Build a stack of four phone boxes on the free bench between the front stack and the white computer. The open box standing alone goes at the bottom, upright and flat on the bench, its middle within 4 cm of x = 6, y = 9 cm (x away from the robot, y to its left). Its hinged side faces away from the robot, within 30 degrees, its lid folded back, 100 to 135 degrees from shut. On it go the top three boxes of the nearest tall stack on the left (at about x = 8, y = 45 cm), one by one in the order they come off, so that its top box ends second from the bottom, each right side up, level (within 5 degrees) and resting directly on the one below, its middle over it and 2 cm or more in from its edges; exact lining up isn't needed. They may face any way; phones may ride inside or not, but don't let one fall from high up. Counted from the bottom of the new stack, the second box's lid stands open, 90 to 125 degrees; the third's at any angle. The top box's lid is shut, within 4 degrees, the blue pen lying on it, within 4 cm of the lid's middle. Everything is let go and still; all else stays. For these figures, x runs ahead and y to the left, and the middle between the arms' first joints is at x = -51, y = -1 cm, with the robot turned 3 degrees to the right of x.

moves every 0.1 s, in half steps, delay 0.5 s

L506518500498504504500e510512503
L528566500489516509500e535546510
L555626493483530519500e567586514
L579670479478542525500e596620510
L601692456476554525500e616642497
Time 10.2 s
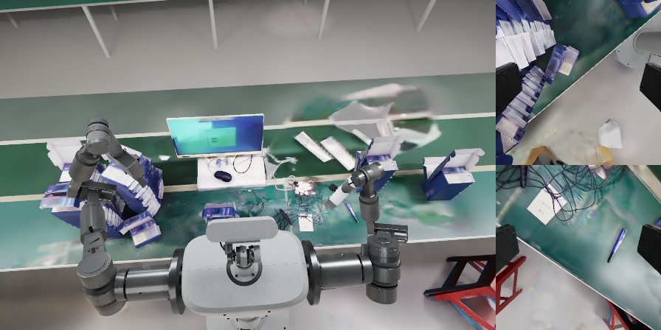C558 R598813398499598521573486567093e631797350 L386754394503600500578497438094e346737372

L614690433477562521500e630648478
L622670416481564515500e631640460
L616638411485558509500e621618450
L595598422490546503500e597590450
L561556448496528500500e560554466
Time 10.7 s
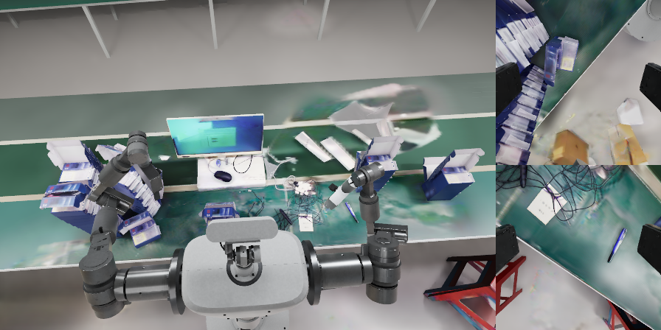C558 R598813398499598521573486567094e631797350 L400788390482598487555499417094e363758372

L527520478498510500500e525520486
L508504495
hold
hold
hold
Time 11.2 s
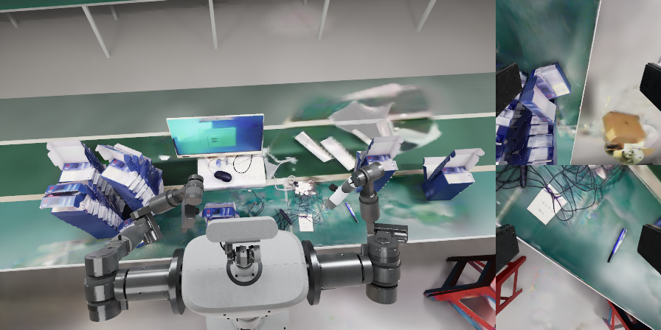C558 R598813398499598521573486567094e631797350 L425818372468594487514491401094e388784364

L498504502502496500500e498504498
L489518509504490502500e489510491
L475536516508484506500e479516483
L460552524509478511500e472524474
L444564529513472513500e464528466
L426572531517470517500e457532459
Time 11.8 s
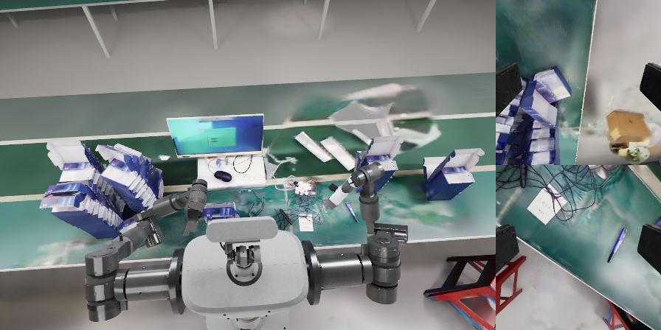C558 R598813398499598521573486567094e631797350 L426820371468594488512492401094e389787362

L408574532521470523500e455532455
L394572529522472527500e453530453
L384566525522478529500e453528451
L380556520522482529500e455526449
L383544517520486529500e459522453
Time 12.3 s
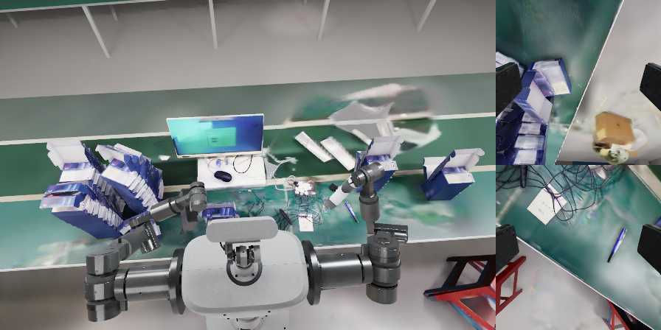C558 R598813398499598521573486567094e631797350 L416832377462592490531503405094e383791357

L393532511516490529500e465516458
L409522506514494525500e470512466
L432514504511498519500e478508473
L460508501505498512500e487506483
L486504499e496502494
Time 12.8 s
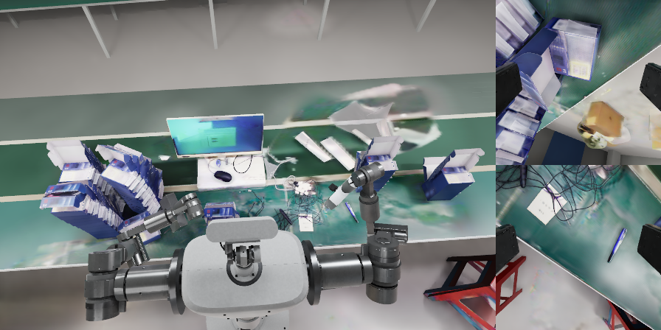C558 R598813398499598521573486567094e631797350 L387848384441581498545531417094e372798345

hold
hold
hold
hold
L490504505502502498500
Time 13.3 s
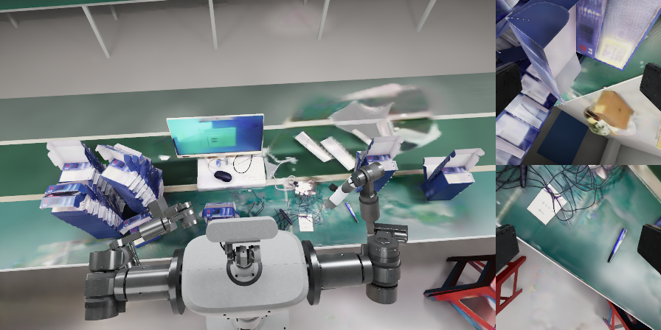C558 R598813398499598521573486567094e631797350 L369852385428569502542547422094e365801337

L479506511502504496500
L473506510502504496500e488510471
L482506507e502520468
L484508505502502498494
L479508509502504496494
L473508510502504496500e488508475
L482506507e500514474
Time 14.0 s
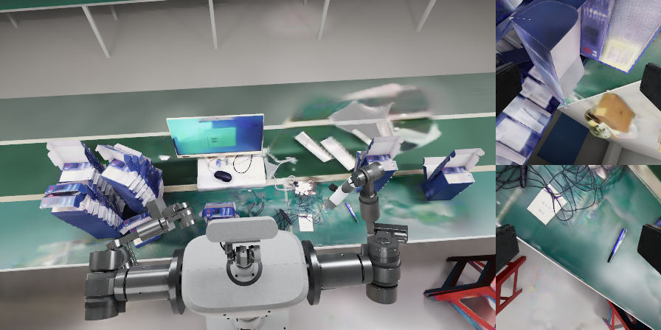C558 R598813398499598521573486567094e631797350 L366853387429570505541547422094e363801336

L488514503502504494500
L486520503505508490500
L480522501505508490500
L488512499502504494500e490508471
L494514500505504492478e492510465
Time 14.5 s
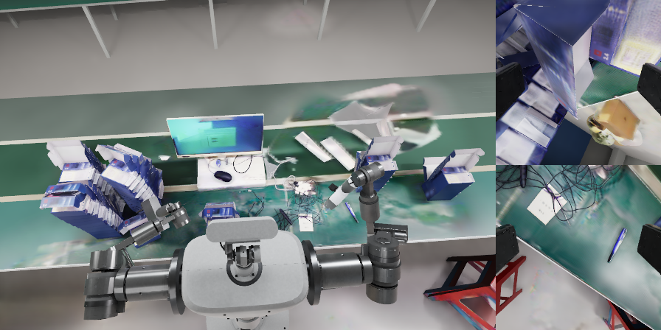C558 R598813398499598521573486567094e631797350 L361855389431572508540547422090e359803329

L500522498507506488478
L496522496505508488492
L496518498505508488500
L498516498507506488460
L500516498507506488460
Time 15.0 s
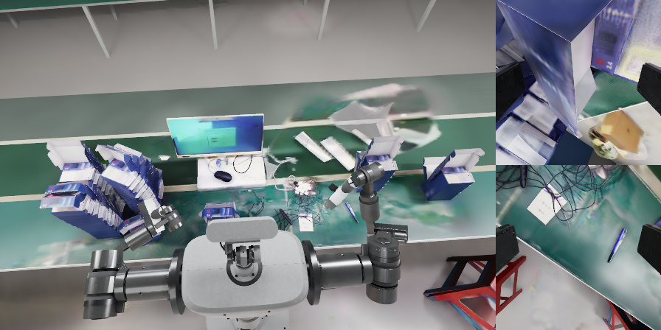C558 R598813398499598521573486567094e631797350 L358859390437576514540547421083e355804323

L500516498505506488473
L500514498505506490489
L502510500505506492495
L500510500502504494483
L498510500502502496484
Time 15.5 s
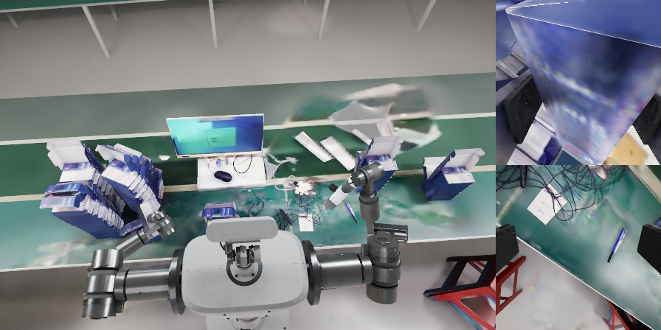C558 R598813398499598521573486567094e631797350 L358864390448582524540548422034e348803314

L500508500500502496495
L500504500500502498490
L500500500500500500490
hold
hold
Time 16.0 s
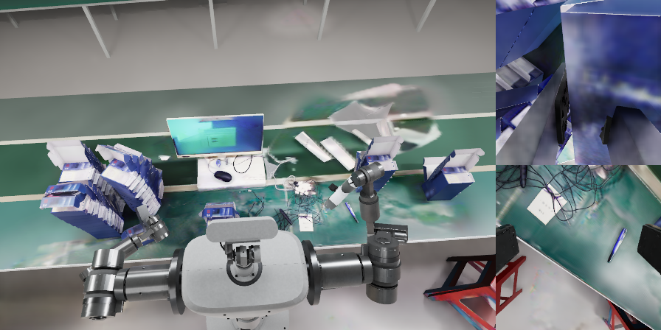C558 R598813398499598521573486567094e631797350 L358867390454584528540548422013e343802309

hold
L502486494
L505472490
L502482494
L500496498
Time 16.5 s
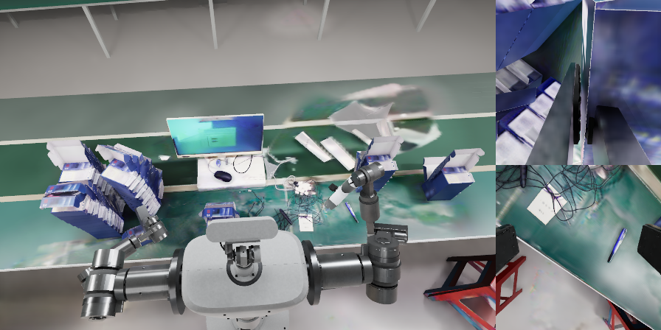C558 R598813398499598521573486567094e631797350 L358868391456585529540548422002e342801309

hold
hold
L512500505
L523502510498502498499
L529502510
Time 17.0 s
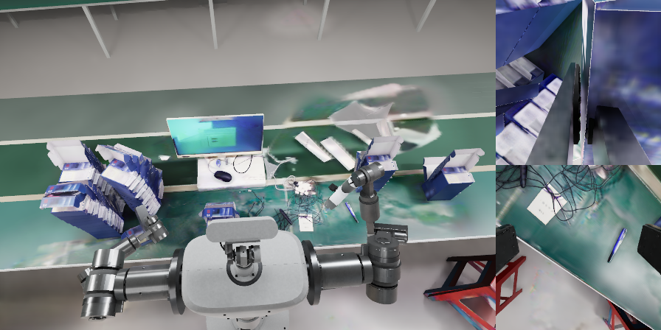C558 R598813398499598521573486567094e631797350 L359864389456585529540547421002e343802309

L523500510
L523502510498500500499
L525502512
L529500512498500498499
L525500510
L525502512496500498499
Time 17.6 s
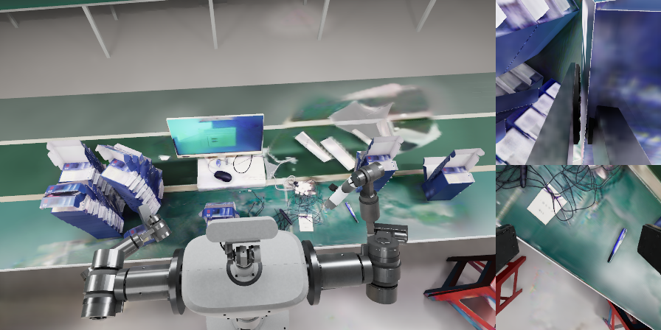C558 R598813398499598521573486567094e631797350 L363865391457586528539546420002e346803311

L525502512
L527500514496502498499
L525500512
L523500514496500498499
L525502514496500498499
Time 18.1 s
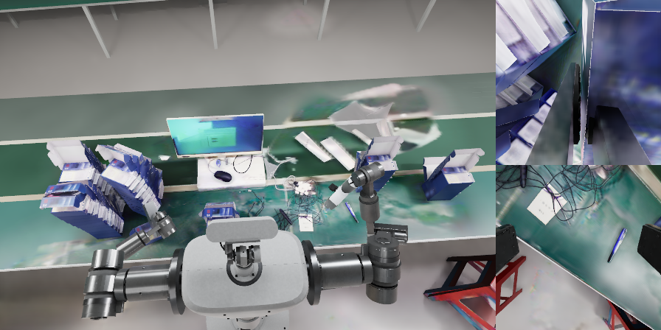C558 R598813398499598521573486567094e631797350 L369865393457586527540544420002e350804315

L527500514496502498499
L523500514496502498499
L523500514496502498499
L525500516496502498499e529504516
L525500516494502496499e529504518
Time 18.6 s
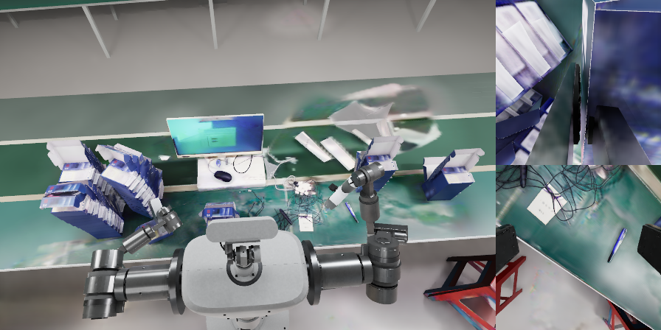C558 R598813398499598521573486567094e631797350 L375866396459588524540541418002e356805321

L523502514494500496499
L521500515496502498499
L523498517496502498499
L525498518494502498499
L523498517494504498499
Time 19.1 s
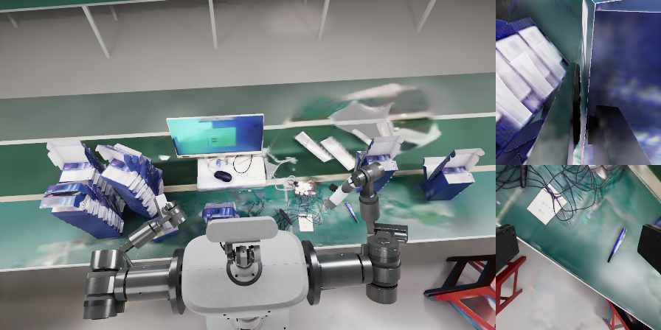C558 R598813398499598521573486567094e631797350 L382866400461590521538536415002e362805326

L521498519494504498499
L521498519494504498499
L523496519494504496499
L521498517496504496499
L519498519496504498499
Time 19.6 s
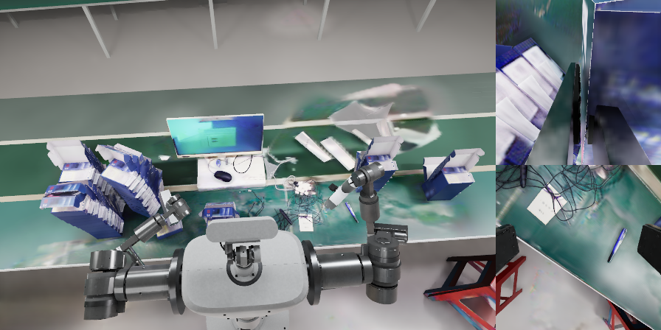C558 R598813398499598521573486567094e631797350 L387866404464592517537531412002e367805332

L521498519494504498499
L523498521494504498499
L519498519494504498499
L519498519494504498499
L521498521494504498499
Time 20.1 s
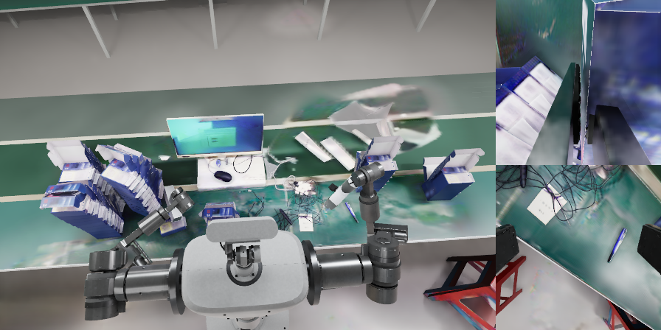C558 R598813398499598521573486567094e631797350 L392866408466593513534525409002e371802338

L521498521494506498499
L519498519494504498499
L519498519494504498499
L521498521494506498499
L521498523494506498499
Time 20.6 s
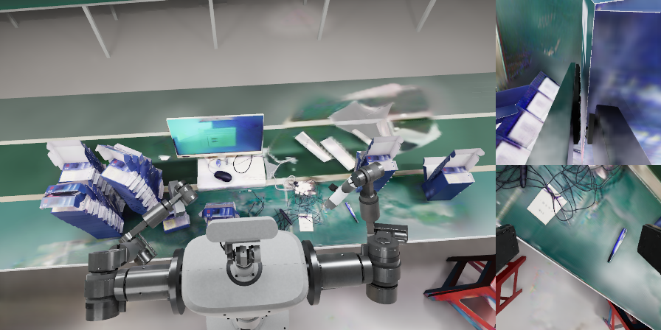C558 R598813398499598521573486567094e631797350 L398866413469595508530518406002e376799345

L519498521496504498499
L519498519496504498499
L521498519496506500499
L523498521496506500499
L519498519496504498499
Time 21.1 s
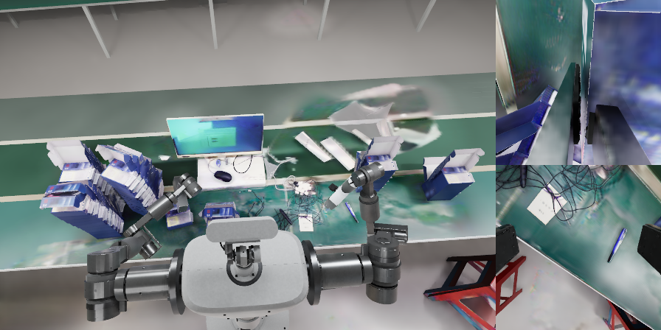C558 R598813398499598521573486567094e631797350 L402866418471596504526512404002e380795351

L521498519496504498499
L523498519496504500499
L525498520498506500499
L521498517
L521498515498504500499
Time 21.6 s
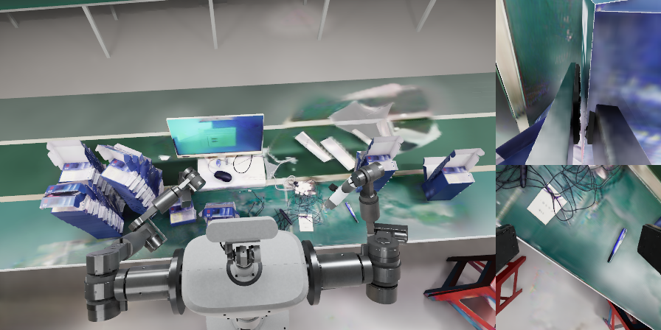C558 R598813398499598521573486567094e631797350 L407865423472596502521508403002e386791357

L523498517498504500499
L527498518500504498499
L523498515500504498499
L523500514500504500499
L525500516502504500499
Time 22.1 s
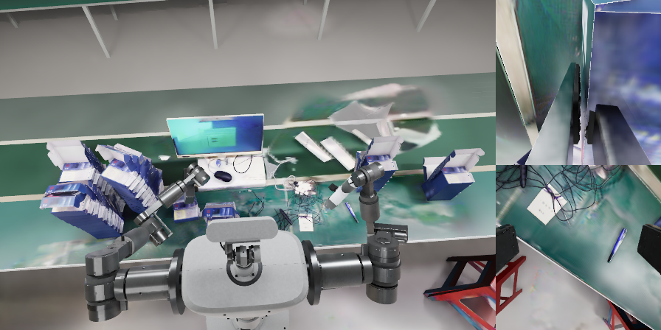C558 R598813398499598521573486567094e631797350 L412865428472596500517505402002e392787362

L527498516502504500499
L523498514500504500499
L525498514502504500499
L525500512
L527500512502502500499
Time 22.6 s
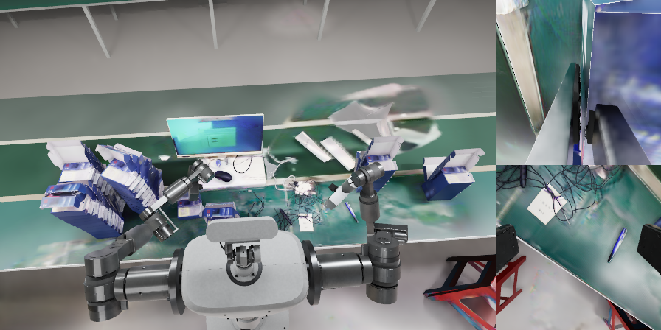C558 R598813398499598521573486567094e631797350 L418865431473596501513504401002e398783365

L525498512502504500499
L525498512504504500499
L525500512
L527500512504502500499
L527498510
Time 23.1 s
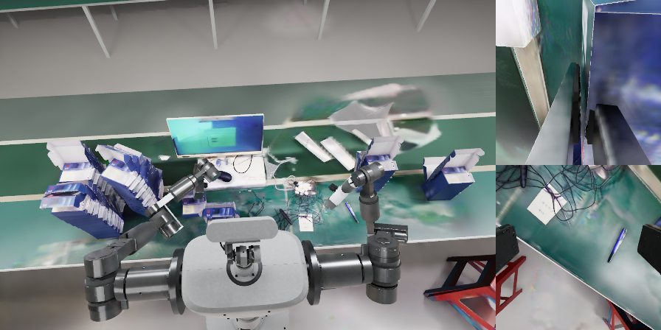C558 R598813398499598521573486567094e631797350 L425866435473596503510505401002e404780367

L525500510504502500499
L527500510506502500499
L529500510506502500499
L526500508504502500499
L526500508504502500499
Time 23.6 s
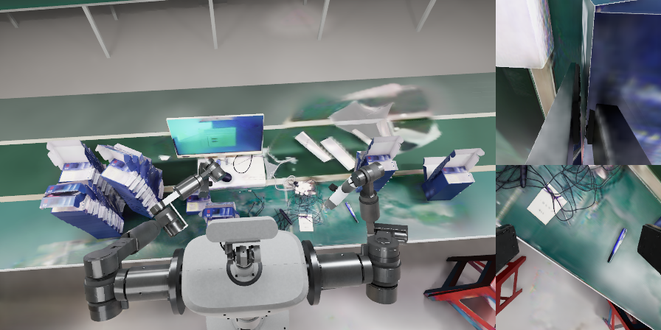C558 R598813398499598521573486567094e631797350 L431865438473596506507508401002e410778369

L530500508506500498499
L530498508506500498499
L526500508504502500499
L526500508506502500499
L528500508506500500499
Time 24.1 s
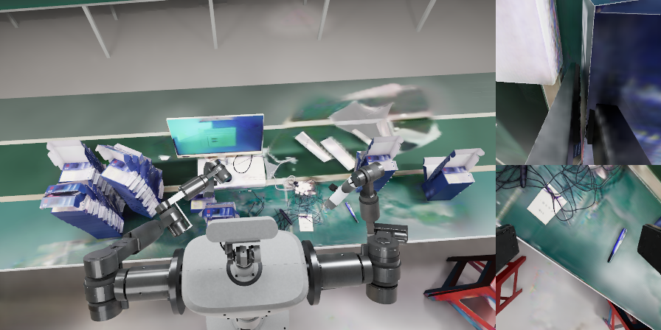C558 R598813398499598521573486567094e631797350 L437866440472595511505513401002e415776369

L530500508506500500499
L528500508
L528500508504502498499
L530500508506502498499
L528500508506500500499
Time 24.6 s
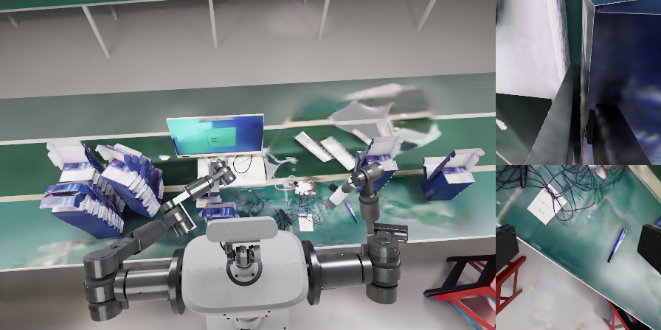C558 R598813398499598521573486567094e631797350 L444865442473595516504517402002e420775368

L526500506504500500499
L518502505
L510506503
L504506500502500500521
L502502500502500500521
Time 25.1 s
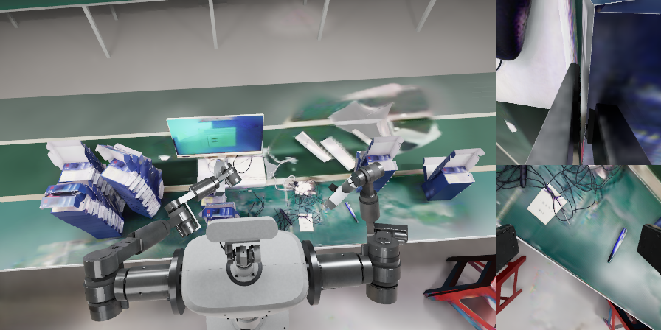C558 R598813398499598521573486567094e631797350 L451865445473594521503522403002e425773368

L502500500500500500509
hold
hold
hold
L503498510503502492505
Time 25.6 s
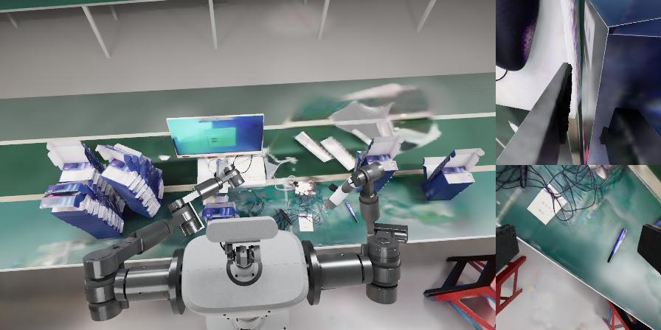C558 R598813398499598521573486567094e631797350 L454866445473594522503524403018e429771368

L507494522503504486505
L504494526503504484500
L506494524503504486500
L506494524503504486506
L508492527503504484506
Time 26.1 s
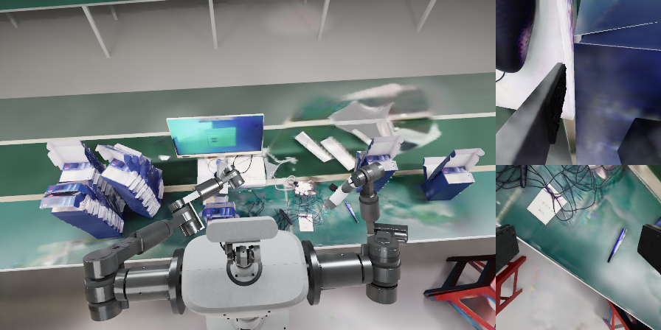C558 R598813398499598521573486567094e631797350 L455866446475594524503525403025e428772368

L506492526503504482500
L506492524503504484500
L506494524503504486506
L508492525503504484506
L506492526503504484500
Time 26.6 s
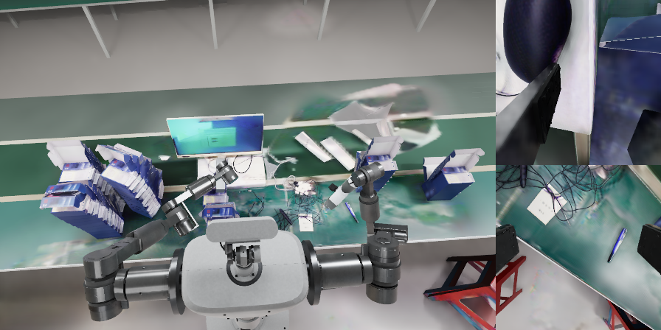C558 R598813398499598521573486567094e631797350 L457865452488596526502527404032e421774369

L506494524503504484500e473490512
L504474530501504484521e469474522
L496454536497504482521
L488432537493502486540
L482420531489502489535
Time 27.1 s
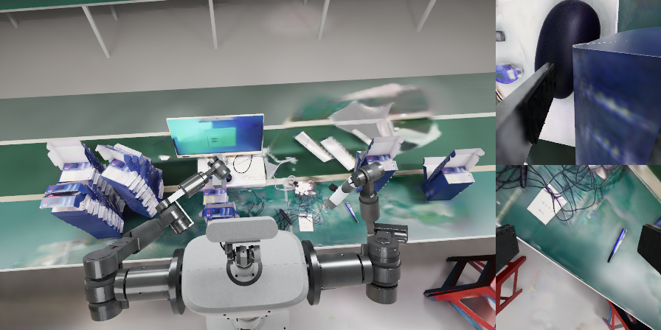C558 R598813398499598521573486567094e631797350 L459863459505595529502529404038e414773371

L491448519494502494517
L499482508
hold
hold
hold
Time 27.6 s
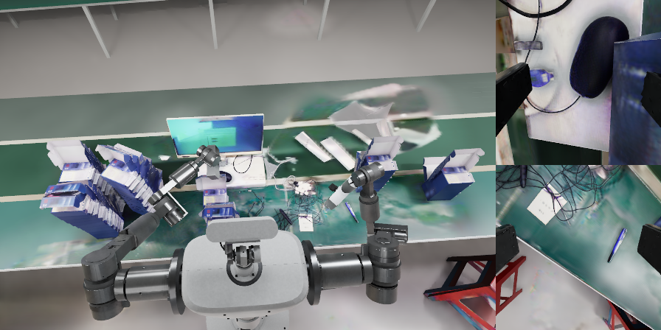C558 R598813398499598521573486567094e631797350 L457850467519595525502525403094e409766376

L492494499498498500500e494498502
L470478498494498498500e476492506
L440452496490498497500e449486511
L414424495488498495500e425476513
L397398487486500493500e405468514
L382372472484504493500e389458511
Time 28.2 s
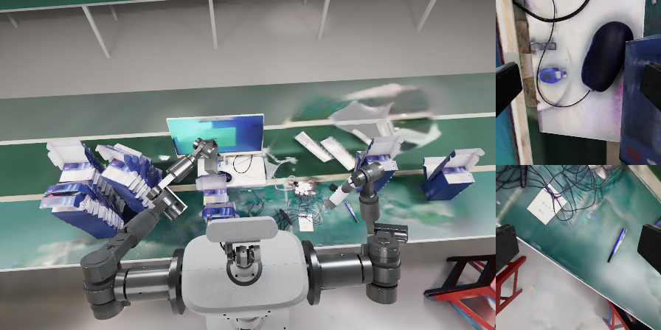C558 R598813398499598521573486567094e631797350 L457847468520595525503525403094e407761378

L373348456485510491500e379448504
L366334439487516491500e372442496
L363326421490520493500e371436486
L362326403492524497500e375434476
L365334391494528500500e384434469
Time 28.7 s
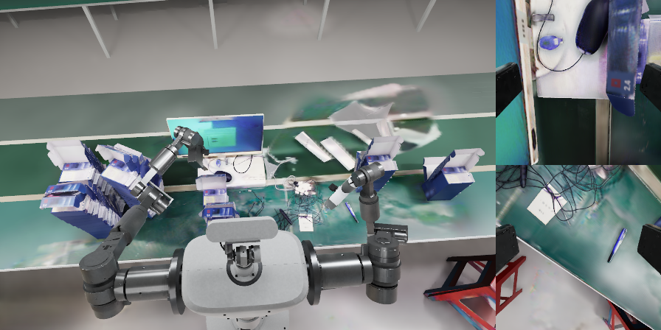C558 R598813398499598521573486567094e631797350 L438829465524596514504513401094e390756381

L371352386498528502500e396436463
L383374388498526506500e408444460
L400400401499524508500e428452465
L427428425500518506500e450466471
L455460455500510504500e471480482
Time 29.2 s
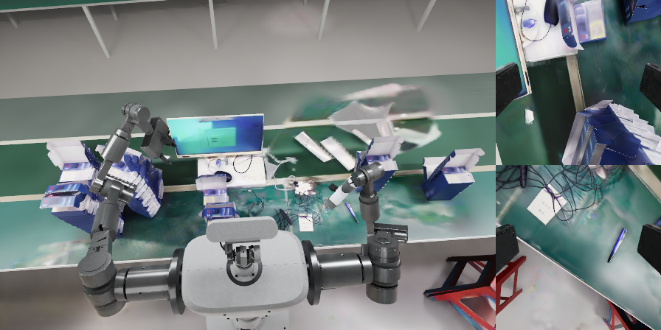C558 R598813398499598521573486567094e631797350 L400781441530595497483502402094e357739377

L483486483e488492493
L498498498
hold
hold
hold
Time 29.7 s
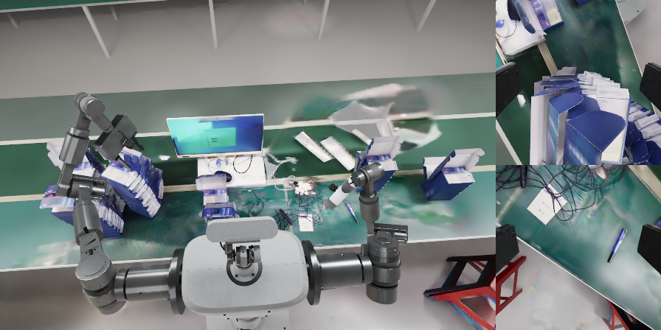C558 R598813398499598521573486567094e631797350 L377757418524597491465499406094e340728370

L492502505502502500489
L481506513502502500489
L477510517
L479510515502502498500e510512505
L479508515502502498488e512514505
L479508515502502500488
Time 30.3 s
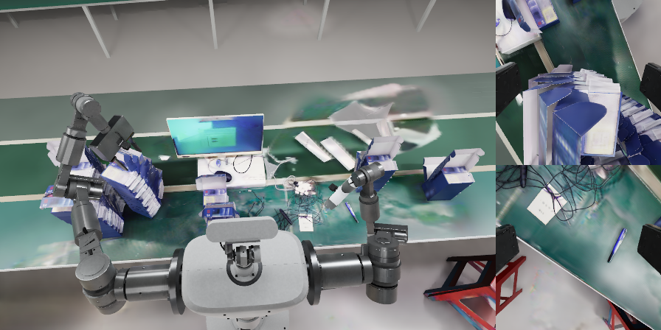C558 R598813398499598521573486567094e631797350 L377757418524597491464500407091e338728369

L479508515502502500495
L479508515
L479508515502502498487
L479508517502502498488e508506505
L477508517502502500495e512506507
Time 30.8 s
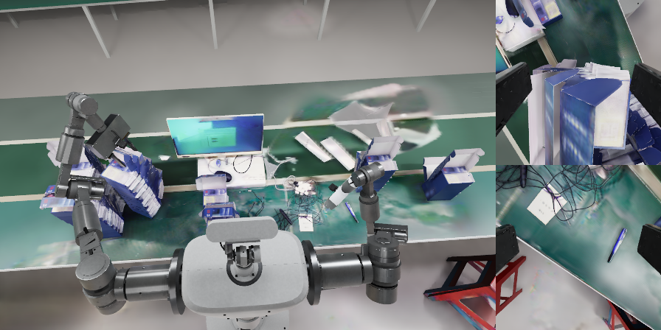C558 R598813398499598521573486567094e631797350 L371759422524597492461502408075e339729369

L481508515
L481512513502502498480
L481516513504502498480
L481518513504500498492
L483516511
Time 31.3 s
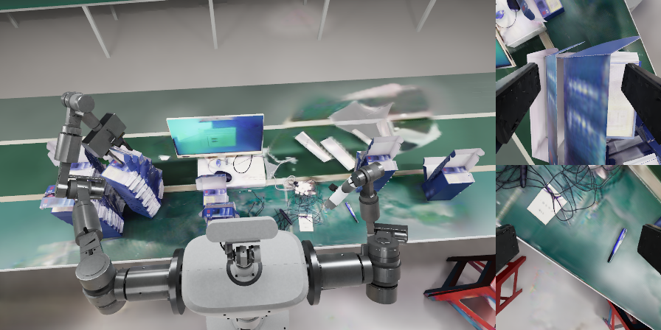C558 R598813398499598521573486567094e631797350 L365762426525597493460504409063e339729369

L488520507504500498470e502522498
L490524505506500498470e500532494
L492528503504500498488
L492526503504500498500
L494516504502500498493
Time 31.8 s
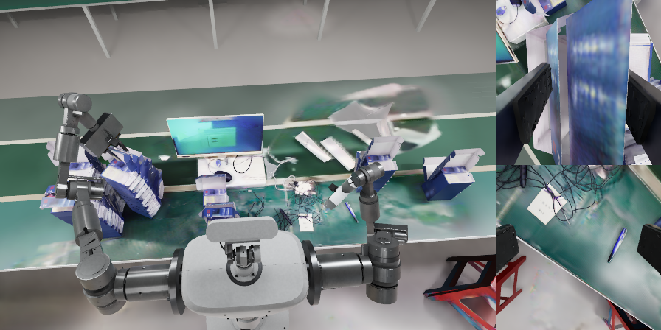C558 R598813398499598521573486567094e631797350 L361765429526596495458507409045e338730368

L498510502500500498493
L500504500500500500488
L500502500500500500490
hold
hold
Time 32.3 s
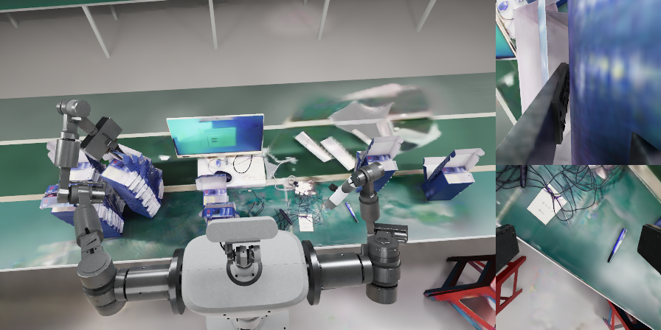C558 R598813398499598521573486567094e631797350 L359771431528596499458511410013e338735367

hold
L499476482
L498454466
L513446461502500500499
L527446460
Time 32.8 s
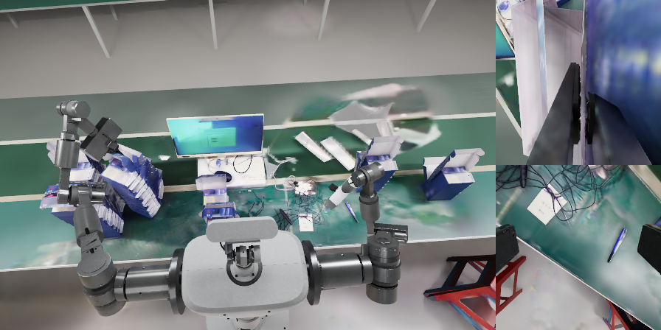C558 R598813398499598521573486567094e631797350 L359771431528596499459511410002e337736366

L545448461506500498499e510510505
L558450464508500497499e516512507
L564452464506502496499
L564450464506502496499
L566450464508502497499
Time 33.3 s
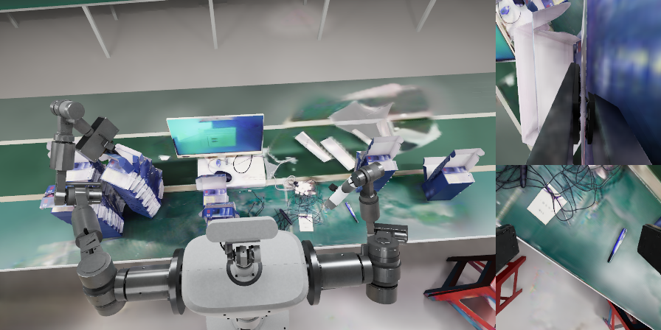C558 R598813398499598521573486567094e631797350 L360763424528596500459512409002e336735365

L564450464508502497499e502480506
L564450464506500496499e496470504
L562450464506500496499
L537470480
L510492495
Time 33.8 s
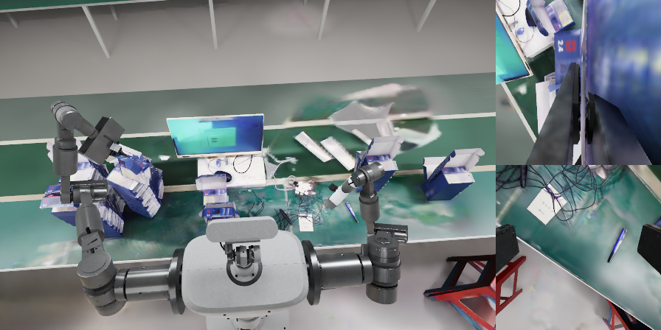C558 R598813398499598521573486567094e631797350 L375750414530595506460518410002e339736368

hold
hold
hold
hold
L509508509496498498499e508504505
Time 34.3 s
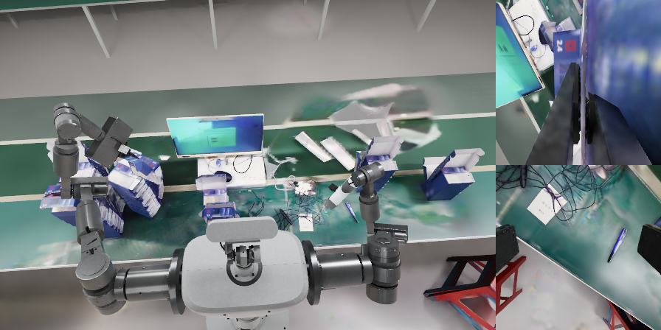C558 R598813398499598521573486567094e631797350 L389739407533594510459524412002e342732370

L536532530488492493499e527520514
L573568557481484489499e554542526
L603606575473478488499e578562531
L625646580464474492499e600576532
L640680573462472496499e617584525
L649708556464472504500e627590516
L646722529465474512499e632586504
L636718501471480516499e631580492
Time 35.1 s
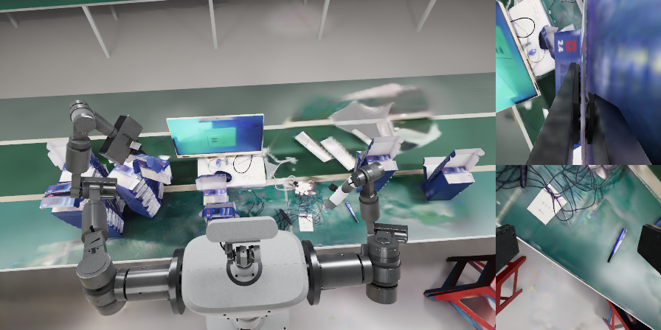C558 R598813398499598521573486567094e631797350 L399749416538593504469516406002e350738373

L620700480477486519499e619570484
L598668466483492517499e601554480
L572624465489496515499e577540481
L544570477495498510499e547524487
L519526491e516510493
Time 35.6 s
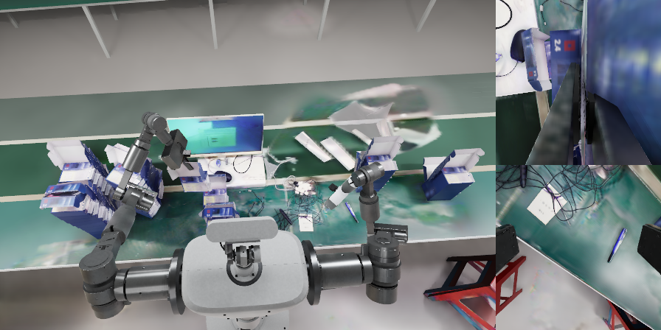C558 R598813398499598521573486567094e631797350 L438806430535592482496482402002e382760377

L502506498
hold
hold
hold
hold
